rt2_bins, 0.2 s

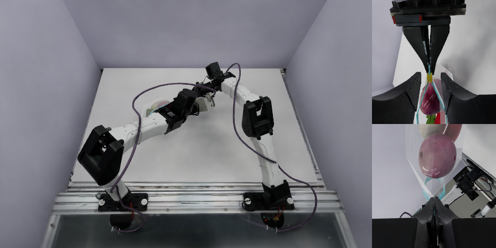R 430 49 146, -18 92 -35, -59 -38 -71, 2. L 403 48 166, 81 -26 -53, -59 -36 -72, 31. Camera -117 43 856, 50 0 -86, -1 -100 0

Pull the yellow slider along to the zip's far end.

0 128 128 128 128 128 128 255 128 128 127 128 128 127 203
